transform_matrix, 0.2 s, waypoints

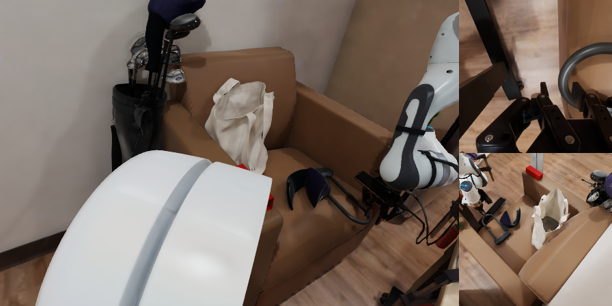R 299 -120 -183, -8 4 -100, 95 -31 -9, 37. Camera 279 680 482, 53 -60 -60, -70 -71 9
matrix: 0.313 0.946 -0.080 0.299 0.950 -0.310 0.045 -0.120 0.017 -0.090 -0.996 -0.183; gripper: 0.037

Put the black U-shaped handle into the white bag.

matrix: 0.323 0.943 -0.086 0.302 0.946 -0.321 0.037 -0.119 0.007 -0.094 -0.996 -0.213
